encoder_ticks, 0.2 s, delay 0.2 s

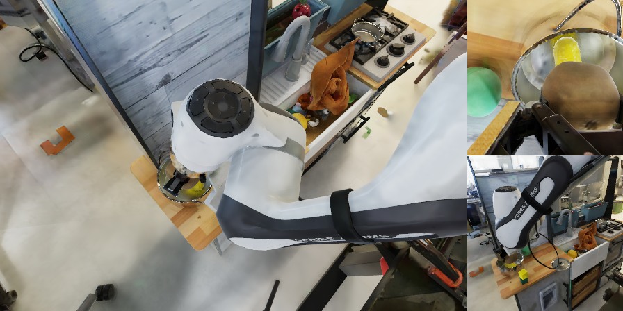R joints 22 77 6 -58 -18 153 21, 744 352 79, 32 10 -94, -28 96 1, 62. Camera 508 423 616, 33 -30 -90, -67 -74 0
2294,2929,2116,1389,1844,3794,2286,62

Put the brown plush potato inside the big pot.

2299,2972,2115,1444,1841,3790,2275,21
